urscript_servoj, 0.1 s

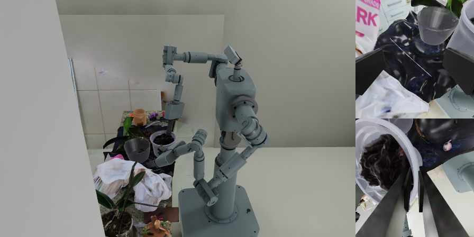R joints 10 102 14 -78 82 84 127, 395 147 154, 24 33 -91, -54 -73 -41, 9. L joints 42 78 69 123 127 133 15, 485 351 146, 58 -50 -64, -65 -76 1, 88. Camera 499 1558 1219, -9 -82 -56, -99 11 0
servoj([0.1661, 1.7806, 0.2433, -1.3595, 1.4292, 1.4699, 2.2218]) # right
rq_move(230) # right
servoj([0.7290, 1.3657, 1.2013, 2.1503, 2.2225, 2.3157, 0.2561]) # left
rq_move(0) # left

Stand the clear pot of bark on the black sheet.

servoj([0.1477, 1.7809, 0.2257, -1.3684, 1.4149, 1.4540, 2.2337]) # right
rq_move(255) # right
rq_move(1) # left
